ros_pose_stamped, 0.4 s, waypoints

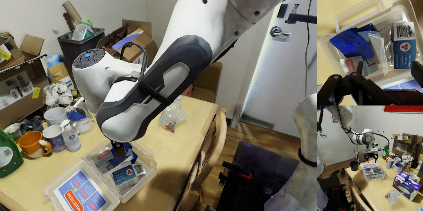R 541 96 172, 6 -17 -98, -76 63 -15, 76. Camera 214 420 673, 39 -70 -60, -88 -48 0
pose: {position: {x: 0.5413, y: 0.0960, z: 0.1723}, orientation: {x: 0.422, y: -0.902, z: 0.091, w: 0.011}}
gripper: {position: 0.0761}

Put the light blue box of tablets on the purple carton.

pose: {position: {x: 0.5115, y: 0.1330, z: 0.1130}, orientation: {x: 0.461, y: -0.881, z: 0.110, w: 0.021}}
gripper: {position: 0.0762}
